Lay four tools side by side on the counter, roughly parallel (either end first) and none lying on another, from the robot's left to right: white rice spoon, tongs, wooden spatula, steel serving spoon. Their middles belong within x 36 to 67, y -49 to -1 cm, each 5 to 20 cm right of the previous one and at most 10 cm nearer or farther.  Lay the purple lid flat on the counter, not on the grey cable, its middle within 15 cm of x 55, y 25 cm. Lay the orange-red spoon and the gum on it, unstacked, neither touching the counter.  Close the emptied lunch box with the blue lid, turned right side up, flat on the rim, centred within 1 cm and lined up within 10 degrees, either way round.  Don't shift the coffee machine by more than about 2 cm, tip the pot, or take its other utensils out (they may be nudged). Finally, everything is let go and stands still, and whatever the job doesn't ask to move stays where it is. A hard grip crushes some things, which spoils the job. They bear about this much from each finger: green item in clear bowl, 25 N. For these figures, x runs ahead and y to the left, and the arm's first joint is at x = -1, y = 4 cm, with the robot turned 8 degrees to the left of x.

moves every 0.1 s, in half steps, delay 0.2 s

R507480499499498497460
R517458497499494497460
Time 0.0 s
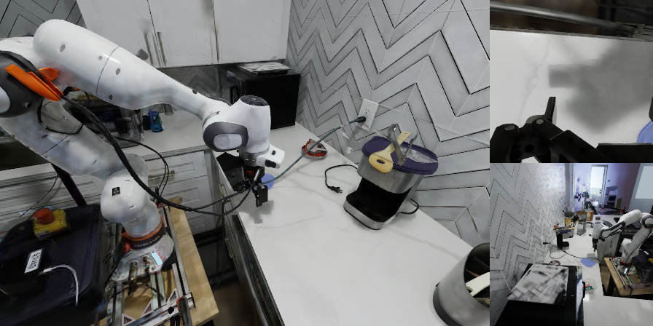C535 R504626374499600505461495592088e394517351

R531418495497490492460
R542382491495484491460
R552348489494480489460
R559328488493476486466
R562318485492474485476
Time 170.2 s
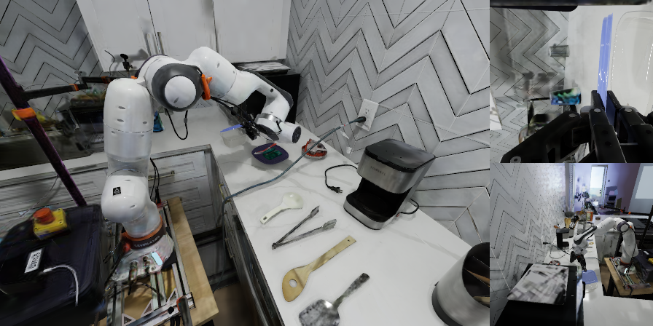C535 R494607489439521577513598483010e451528382

R502462514506504505490
R502462514506504505490
R502466510506504505490
R500472504
R500480500
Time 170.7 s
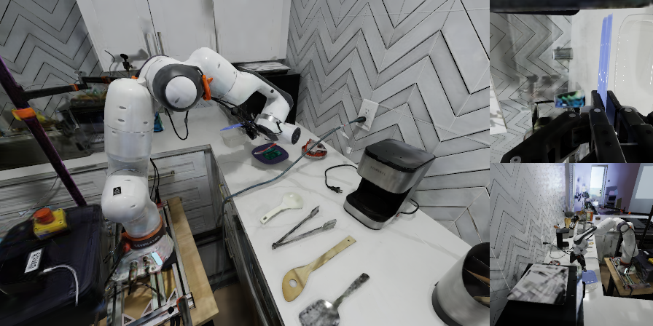C535 R495605490440519578511598484010e451528382

R499490497
R499496497
hold
hold
hold
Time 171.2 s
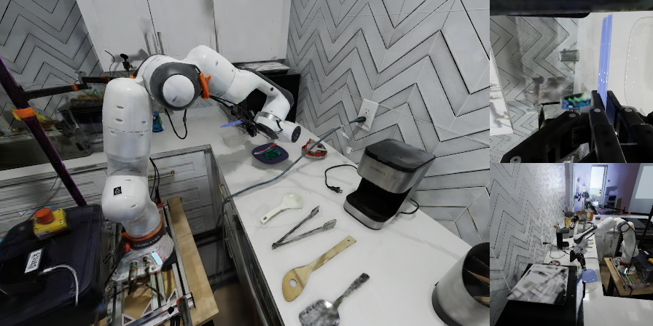C535 R495602490441517579510599486010e450528382

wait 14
R496510505503500499490
R493522510504500502490
R491540515507500503490
R489554519510500502490
R492562516511500501491
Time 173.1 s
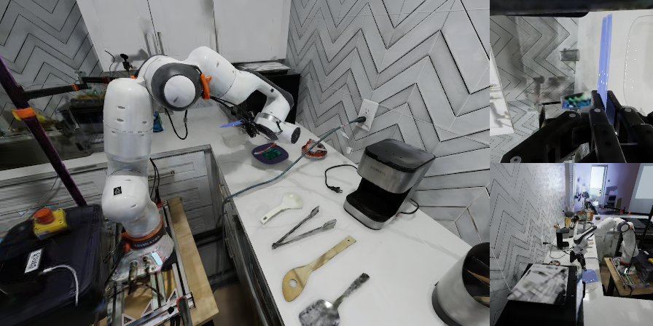C535 R494604491440516579508599486010e451529383

R497564512507500499491
R502556505502500496514
R506546505499502493500
R510540502492502488500
R513540501488502483493
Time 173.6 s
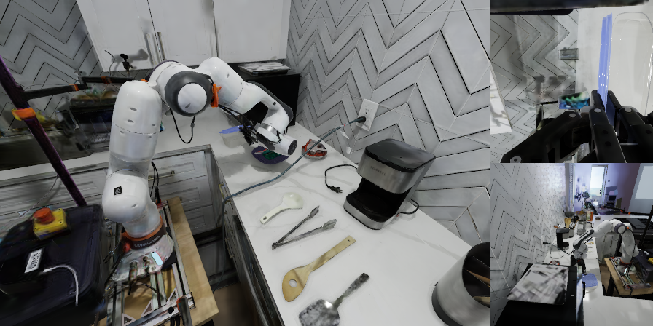C535 R492614492440512579505599489018e456532385

R509542500483500479512
R506546496480498477515
R503544497478498476520
R503538499476498476512
R503524499481498480500
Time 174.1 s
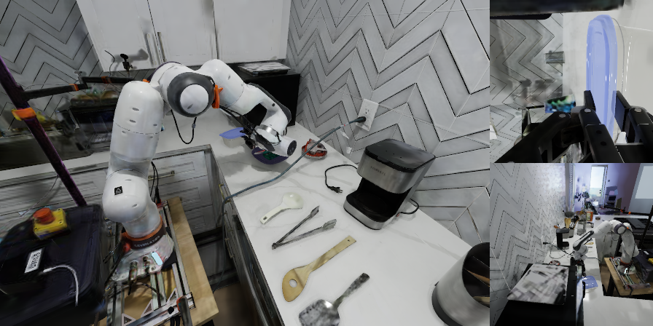C535 R493621492441522578511598481033e456533386

R502512496487498485500
R503506493490500489500
R506506492491500491500
R506506492493500492500
R504506491493500492500
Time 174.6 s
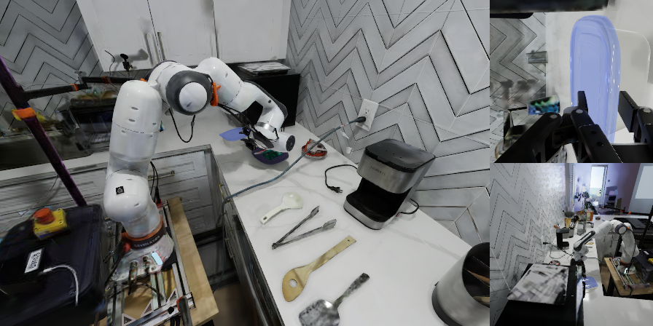C535 R493624493442528577516596477036e454532387

R509502486495500491500
R511498481497498492500
R514498475499498493500
R516498474501498494500
R514498475503498495500
